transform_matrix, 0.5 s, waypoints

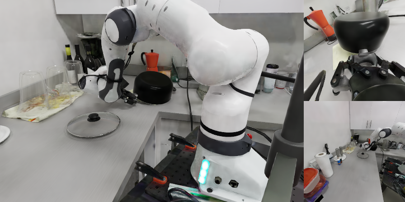R 618 -389 34, -18 -87 -46, -88 35 -32, 84. Camera -123 498 491, 52 -76 -38, -82 -57 0
matrix: -0.441 -0.879 -0.180 0.618 -0.351 0.353 -0.867 -0.389 0.826 -0.320 -0.464 0.034; gripper: 0.084

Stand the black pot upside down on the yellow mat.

matrix: -0.270 -0.946 -0.179 0.631 -0.568 0.306 -0.764 -0.388 0.777 -0.104 -0.620 0.018; gripper: 0.043
